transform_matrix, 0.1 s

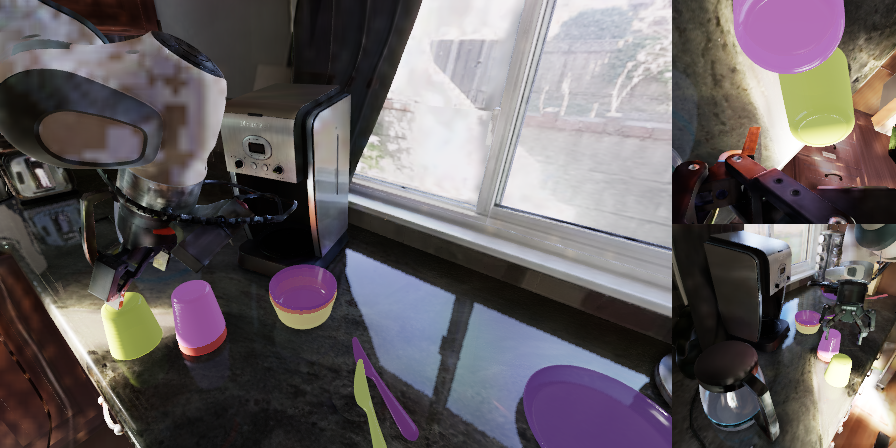R 382 132 119, -22 40 -89, -88 -47 1, 88. Camera 285 -338 426, 67 57 -47, 65 -76 1
matrix: 0.418 -0.881 -0.221 0.382 -0.787 -0.473 0.396 0.132 -0.454 0.008 -0.891 0.119; gripper: 0.088

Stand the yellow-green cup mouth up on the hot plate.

matrix: 0.446 -0.865 -0.227 0.377 -0.771 -0.501 0.394 0.133 -0.455 -0.001 -0.891 0.114
